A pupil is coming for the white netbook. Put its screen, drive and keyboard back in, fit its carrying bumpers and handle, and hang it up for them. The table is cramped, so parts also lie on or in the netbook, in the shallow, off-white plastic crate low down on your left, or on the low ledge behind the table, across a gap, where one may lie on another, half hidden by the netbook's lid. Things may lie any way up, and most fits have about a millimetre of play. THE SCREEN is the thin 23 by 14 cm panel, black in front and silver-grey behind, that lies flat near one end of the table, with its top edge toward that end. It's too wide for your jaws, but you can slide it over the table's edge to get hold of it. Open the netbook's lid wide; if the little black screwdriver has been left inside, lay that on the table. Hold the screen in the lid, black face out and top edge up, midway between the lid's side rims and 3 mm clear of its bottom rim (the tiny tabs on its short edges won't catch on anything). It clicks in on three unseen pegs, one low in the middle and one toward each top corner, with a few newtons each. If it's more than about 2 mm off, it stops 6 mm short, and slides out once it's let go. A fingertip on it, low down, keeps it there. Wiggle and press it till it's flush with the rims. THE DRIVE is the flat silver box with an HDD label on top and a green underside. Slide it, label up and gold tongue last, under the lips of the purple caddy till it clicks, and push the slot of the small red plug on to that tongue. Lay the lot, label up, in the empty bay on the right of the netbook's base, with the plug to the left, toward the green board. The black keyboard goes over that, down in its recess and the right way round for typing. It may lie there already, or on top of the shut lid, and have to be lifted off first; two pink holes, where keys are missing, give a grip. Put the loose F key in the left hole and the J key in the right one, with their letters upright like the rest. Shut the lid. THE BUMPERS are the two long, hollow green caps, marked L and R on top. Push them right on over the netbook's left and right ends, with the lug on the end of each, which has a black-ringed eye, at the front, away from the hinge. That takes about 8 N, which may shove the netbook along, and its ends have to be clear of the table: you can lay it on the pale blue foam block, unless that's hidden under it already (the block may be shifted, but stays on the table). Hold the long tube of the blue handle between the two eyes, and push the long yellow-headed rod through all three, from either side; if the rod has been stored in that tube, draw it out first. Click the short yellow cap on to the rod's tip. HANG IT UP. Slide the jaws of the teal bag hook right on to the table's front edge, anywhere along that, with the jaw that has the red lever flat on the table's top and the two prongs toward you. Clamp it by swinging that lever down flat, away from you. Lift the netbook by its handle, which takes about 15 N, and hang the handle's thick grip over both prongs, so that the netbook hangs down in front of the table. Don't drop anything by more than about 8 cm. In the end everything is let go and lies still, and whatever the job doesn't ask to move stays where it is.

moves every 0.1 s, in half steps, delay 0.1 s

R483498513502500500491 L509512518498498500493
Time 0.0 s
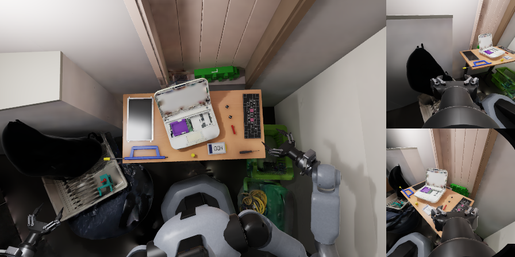C583 R584793280446557562575501566090e626764147 L346791203517557581598499480090e404766089

R467496529502500502491 L521524534494496501492
R428490555503498505470e535478557 L547548569487494502476e494484499
R406486575505498505475e545470581 L561564594485490504479e485480506
R391490577506494503460 L579578605482492501467
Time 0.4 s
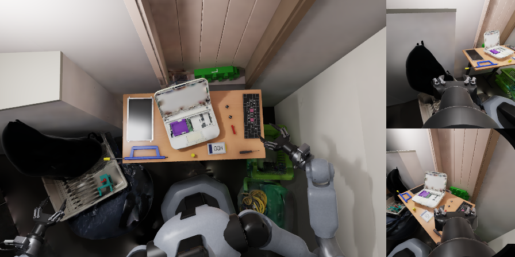C583 R575791289445554564576501565069e630763155 L349798213511561579599499487073e402765090

R391488579505496505472 L579580605482492501477
R389486580507496505463e536462624 L579574609484492501467e435460546
R389488580507496505476e530442631 L579572609484492501477e414418562
R384494571503496505476 L577584596477492502469
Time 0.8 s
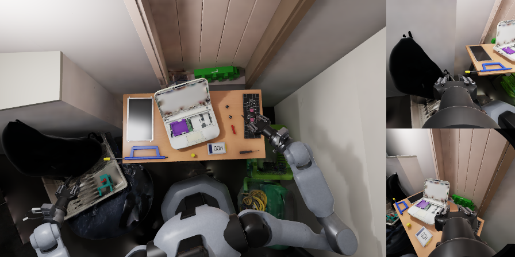C583 R550787309441548566575500567019e638756182 L363814238502570571600500498030e390759100

R381492565503498505487 L575586594477492502479
R372488551506498503487 L557586569486496502479
R367490540506498503495 L539584543492498501489
R360490525506496503500 L514570513494496499500
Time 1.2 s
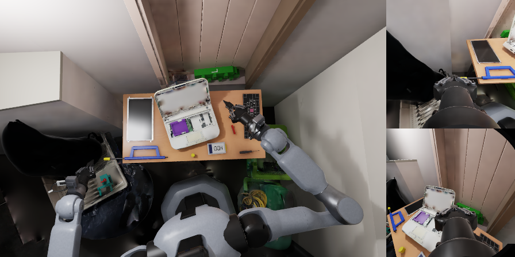C583 R528785320440544567575501566000e638746206 L374828253498577564600501503002e376748116

R360490514506496503500 L506550499
R357492504505496505500 L497526495
R359490496505498505500 L499512496
R386504513
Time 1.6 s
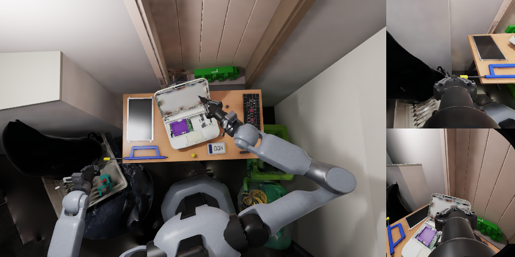C583 R500782323438539568574500567000e628735233 L375835254497578563600500504000e374745122

R408514529504496503500
R452520541
R475518530 Le497490506
R491506519 Le497490506
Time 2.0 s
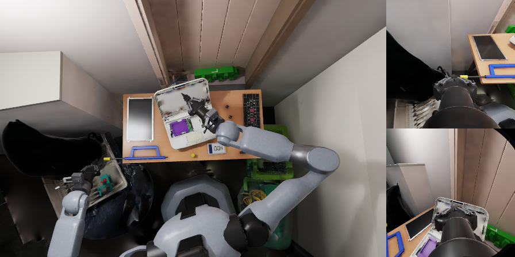C583 R484785328436537568573500568000e615730249 L375836254497578563600500504000e373745122

R495500505
hold
hold
hold
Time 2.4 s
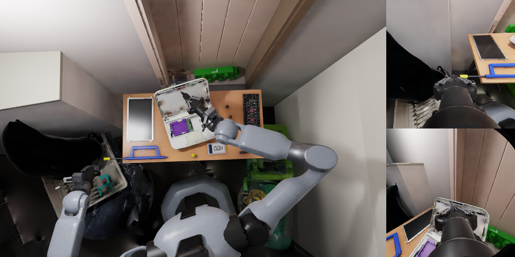C583 R483786329437537568573500568000e614730250 L375836254497578562600500504000e373744122

hold
hold
hold
hold
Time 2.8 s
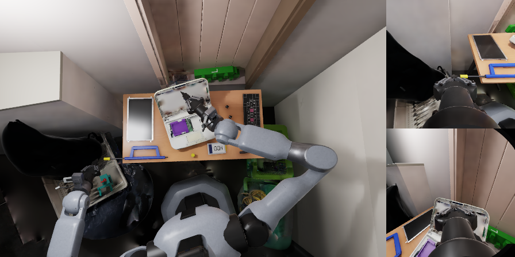C583 R483785329436537568573500568000e614730250 L375836254497578562600500504000e373744123

L516512501
L532524501
L545524498496504499500
L543514495
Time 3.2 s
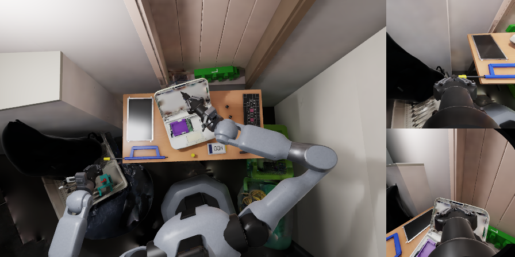C583 R483785329436536568573500568000e614730250 L378838254497578563600501504000e372743124

L553504499
L565504499
L575504501
L575504499
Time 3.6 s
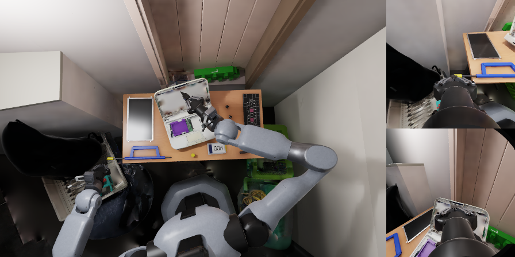C583 R483785329436536568573500568000e614730250 L387839255497578562600501504000e371743128

L567504497
L557504498
L539502497
L527502497
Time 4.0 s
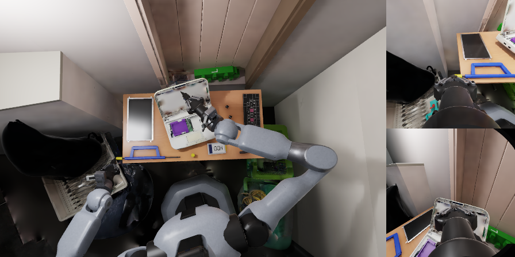C583 R483785329436536568573500568000e614730250 L399839255497578562600501503000e370741133

L513502496
L507504497
L505504497
L503502496
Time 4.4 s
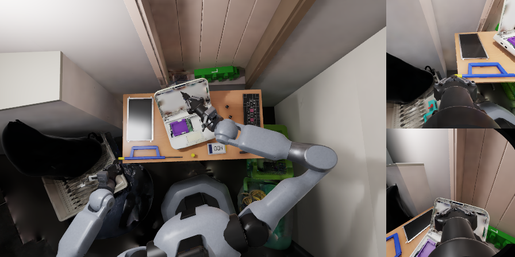C583 R483785329436536568573500568000e614730250 L401839255497578562600501503000e369741133

L503502496
L502502498
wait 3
L498478500502502500500
L494456499502504498500
L524432526509518495500
L554422550513530494500
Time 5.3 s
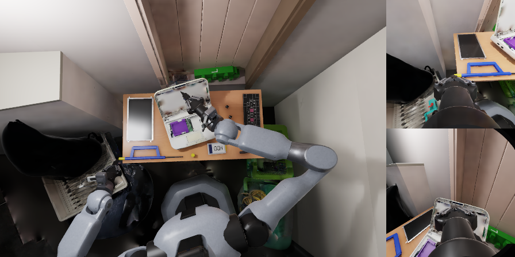C583 R483785329436536568573500568000e614730250 L403833255503578563600499496000e370742132

L586442564515538494500
L606464571515540494500
L619482563513538494500
L621488553511538494500
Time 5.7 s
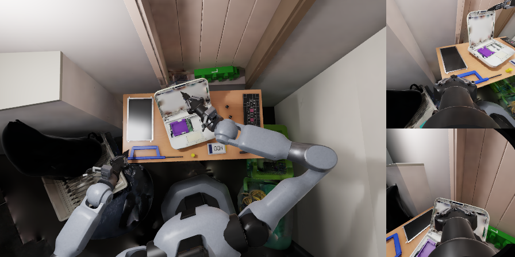C583 R483785329436536568573500568000e614730250 L422824267523571567596496472000e368739140

L627490542511538494500
L625486542511536494500
L631486531511536494500
L629484528513534496500
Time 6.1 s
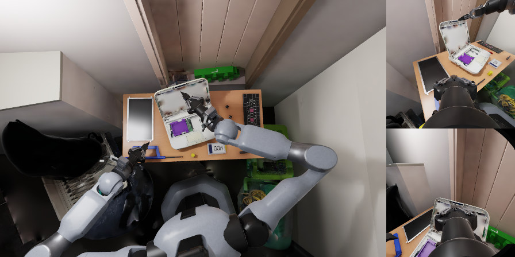C583 R483785329436536568573500568000e614730250 L451821276546563563583495444000e367736163

L633486517511534494500
L636484513511536494500
L635486503511536494500
L636484497511536494500
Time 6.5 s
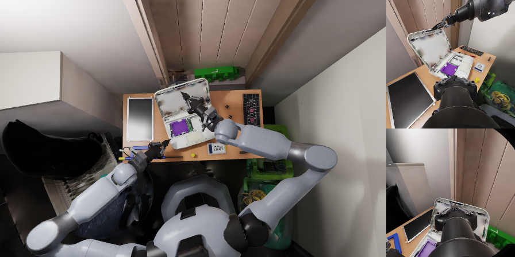C583 R483785329436536568573500568000e614730250 L476819278561557555568496427000e370735181

L623504491511534494500
L611522493513534494500
R499508508 L558548496507522497500
R496518513 L514560502502508498500e514538525
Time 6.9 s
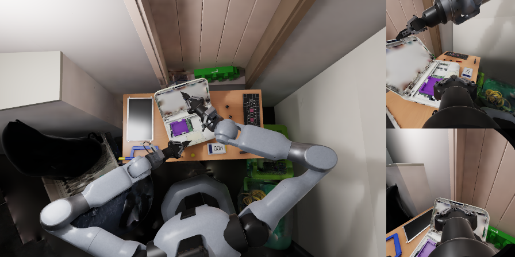C583 R483786329436536568573500568000e613730251 L500821275576550542548500413000e377739198

R494530525 L489552502e503528507
R490538533 L492538497
R492534537502500500500 L496514499
R492524535 L498506502
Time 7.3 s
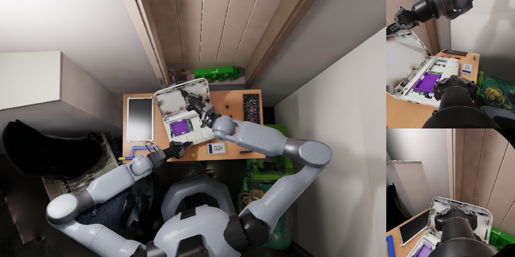C583 R481791335436535568573500568000e609732255 L500829275577549541547501412000e378743201

R494522534 L496506501
R494522534502502500500 L496506501
R495520530 L498506502e505488509
R496520522502500500500 L498506502e507486509
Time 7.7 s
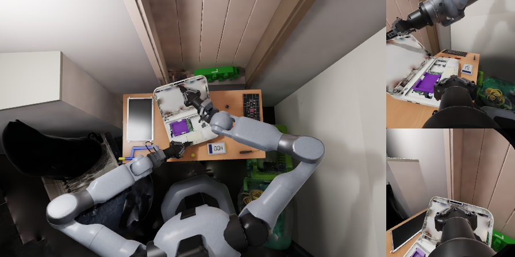C583 R479795341436535569573500568000e606733258 L500829275577549541547501412000e378743201

R497512516 L496506499
R500508510 L496506499
R499504504 L496506499
L496506499
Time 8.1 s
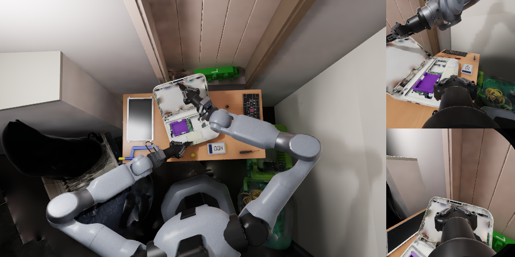C583 R479797343436534569573500568000e604734259 L500829275577549541547501412000e379742202

L496506501
L496506499
L496506499
L496506501
L496506499
L496506499
R512488488 L496494501
R525474474 L496482501499502504500
R540464442487508492500 L470460521497510516514
R549464417475516481500 L446438543498516526508
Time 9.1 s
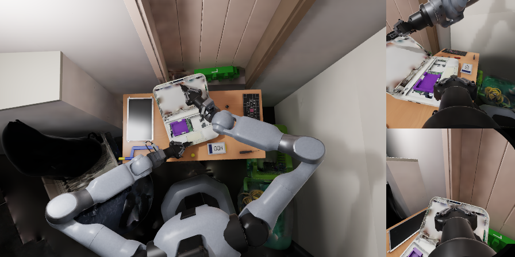C583 R483795340438537569575500567000e607732256 L499828274576552538545500410001e379739202

R530470396466518476500 L424444566501516531527
R519492392460522473500 L423466560497516530521
R510498396466518476500 L418482555495516530538
R512498405471514479500 L416484554493516529526
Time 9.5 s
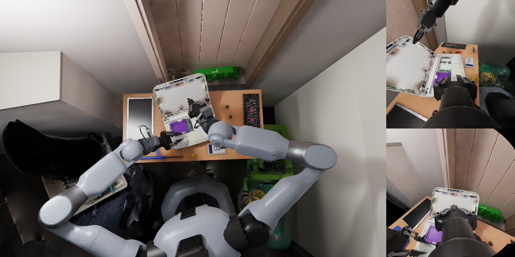C583 R492794318461567563586502552000e609724253 L483821283567570524530504405035e383724204

R511498439480510484500 L409480555493518531538
R501492468489504492500 L405474557494522535526
R502496488496502497500 L389486568494518537524
R500496498 L378502572496514538512e549484547
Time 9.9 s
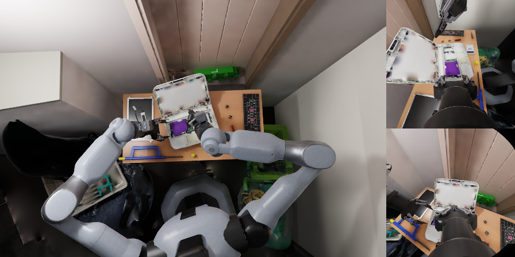C583 R493794309469576557588500547000e606720255 L464818292550586508514502401074e392717212

L395538577498512538506e557510560
L426562577496514536500
L467568549496512524500
L485556530498506512500
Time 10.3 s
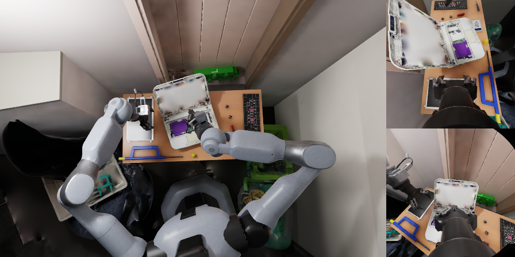C583 R493794310469576557588500547000e606720255 L449829305529596502503501400080e402718223

L494534513499502506500
L501518504
L499504504
Le494510499
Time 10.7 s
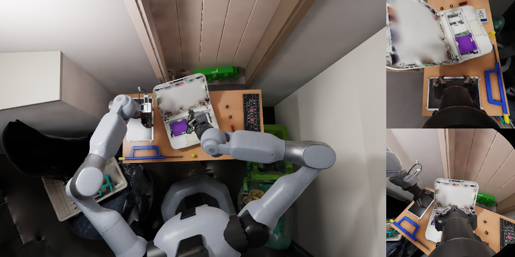C583 R493794309469576557588500547000e606720255 L448834306527596501503500400080e406721227

Le494510499
L504498501
L502498502
L502498502
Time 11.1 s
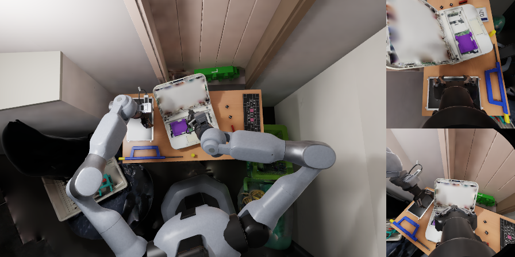C583 R493794309469576557588500547000e606720255 L448834306526596501502500400080e406722227

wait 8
L500504498
L502508498
L503512496500502500500
L503508496
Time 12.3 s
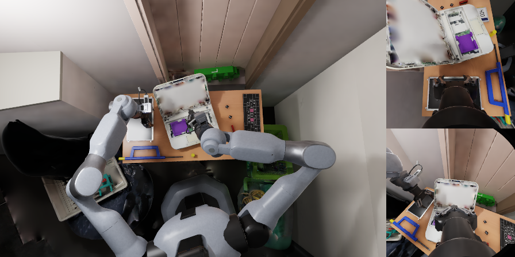C583 R493794309469576557588500547000e606720255 L448835307527596501503501400080e405723227

L505508497
L505510497
L505514495
L505510497e496516501
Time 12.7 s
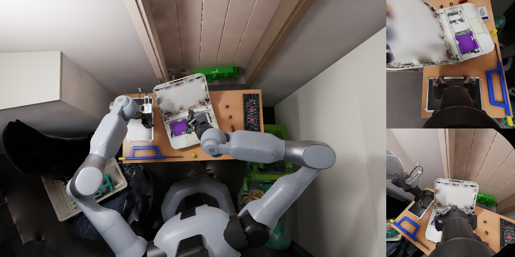C583 R493794309469576557588500547000e606720255 L448836306527596502502501400080e405724227

L505510497e496516501
L506508499
L502508498
L502508500
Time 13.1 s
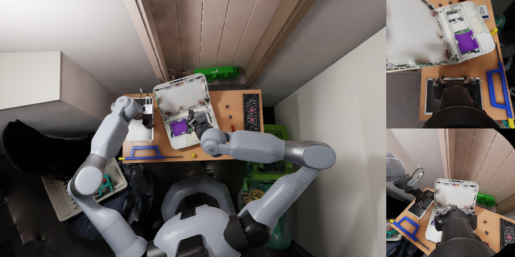C583 R493794309469576557588500547000e606720255 L449838306527596501502501400080e405726227

L502508500
L502510500
L502508500
L502508498
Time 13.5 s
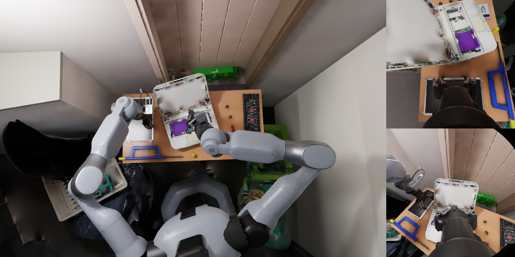C583 R493794309469576557588500547000e606720255 L449840306527596501502501400080e405727227

L502510500e498516502
L502510500e496518501
L504508499
L500506500
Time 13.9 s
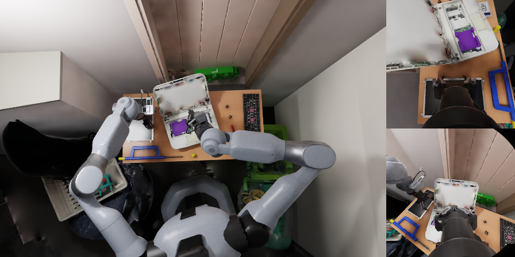C583 R493794309469576557588500547000e606720255 L449841306527596501501501400080e404729227

L500508500
L500508498
L500500500
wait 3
L492502497500502500500
L487500494500506500500
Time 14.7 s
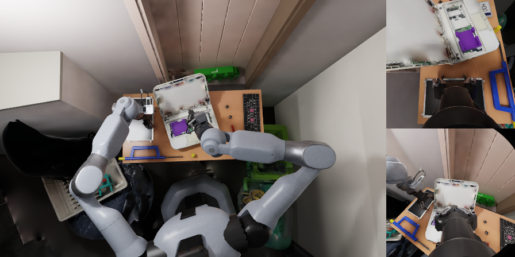C583 R493794309469576557588500547000e606720255 L449841306527596501501501400081e404729227

L473500491498508500500
L463500494500508502500
L456502496500508502500
L456500495500510500500
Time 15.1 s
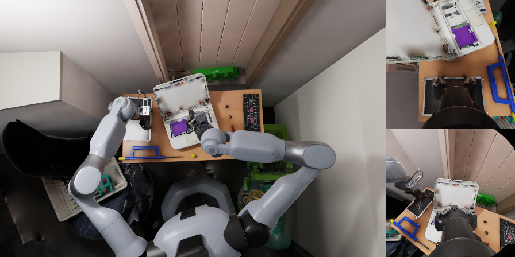C583 R493794309469576557588500547000e606720255 L443841305527596499494500400081e402729226

L454500496500510500500
L453502492500510500500
L455502492500510500500
L455502492500510502500
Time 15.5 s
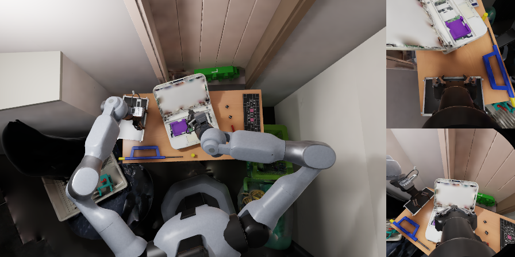C583 R493794309469576557588500547000e606720255 L435841303527596497486501401081e401730225

L460502495500508502500
L468502497500508500500
L476502496
L482502497
